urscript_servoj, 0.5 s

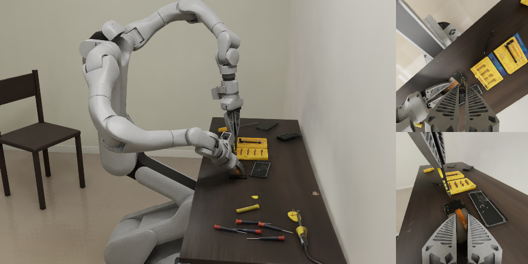R joints -65 -54 -40 -105 32 -26 35, 519 -41 20, 33 72 -61, 91 -41 0, 31. L joints -40 12 136 -88 31 -53 -20, 501 48 147, 12 -3 -99, 62 78 5, 15. Camera 533 -1767 811, -10 93 -34, 99 10 0
servoj([-1.1370, -0.9439, -0.6917, -1.8265, 0.5651, -0.4620, 0.6166]) # right
rq_move(190) # right
servoj([-0.6917, 0.2168, 2.3708, -1.5340, 0.5333, -0.9177, -0.3424]) # left
rq_move(224) # left

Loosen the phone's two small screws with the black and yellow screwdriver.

rq_move(187) # right
servoj([-0.6567, 0.2211, 2.3418, -1.5343, 0.6922, -0.9558, -0.2396]) # left
rq_move(255) # left
